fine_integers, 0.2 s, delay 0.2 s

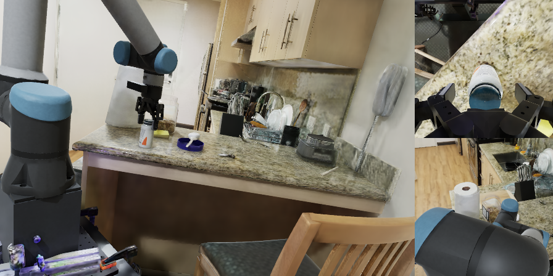R 407 162 86, -1 0 -100, 0 100 0, 85. Camera -202 -670 342, 73 63 -25, 68 -72 18
40680,16154,8592,-6,-31335,13,8492

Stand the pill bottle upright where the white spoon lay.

40874,16146,16876,3,-31388,8,8500
